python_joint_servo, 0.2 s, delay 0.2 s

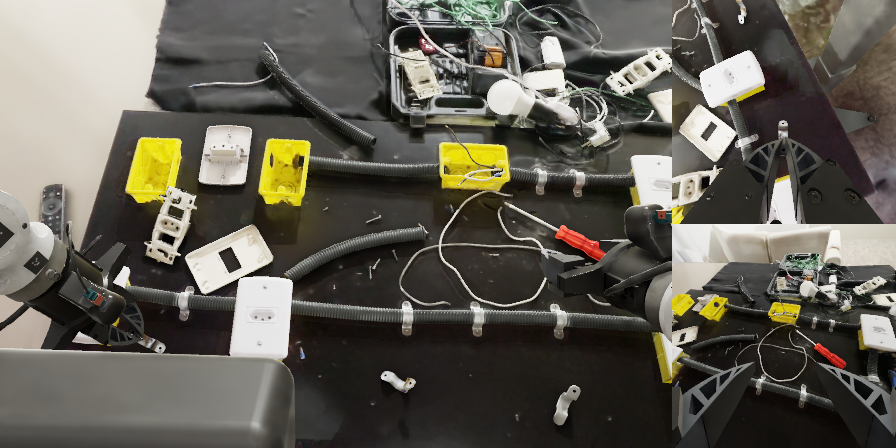R joints 16 25 -34 -125 76 34 2, 366 -349 188, 67 25 -70, 26 -96 -9, 73. L joints 74 -21 -54 -120 4 12 -74, 275 187 102, -6 -36 -93, -91 40 -9, 12. Camera 29 -79 819, 50 3 -86, 5 -100 0
right.servo_j([0.273, 0.435, -0.588, -2.188, 1.324, 0.592, 0.034])
right.gripper.move(0.073)
left.servo_j([1.284, -0.364, -0.944, -2.099, 0.070, 0.209, -1.287])
left.gripper.move(0.012)

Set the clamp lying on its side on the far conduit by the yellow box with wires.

right.servo_j([0.379, 0.237, -0.634, -2.283, 1.775, 0.673, -0.388])
right.gripper.move(0.065)
left.servo_j([1.186, -0.388, -0.837, -2.252, 0.352, 0.243, -1.293])
left.gripper.move(0.006)
